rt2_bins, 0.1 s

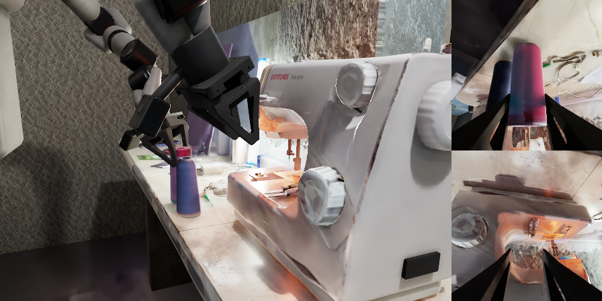R 380 -359 191, 53 11 -84, -20 98 1, 39. L 345 -76 97, 39 -33 -86, 66 75 1, 42. Camera 225 -769 256, 30 93 -20, 95 -31 0

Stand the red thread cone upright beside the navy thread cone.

0 128 128 128 128 128 128 142 128 128 128 128 127 128 81
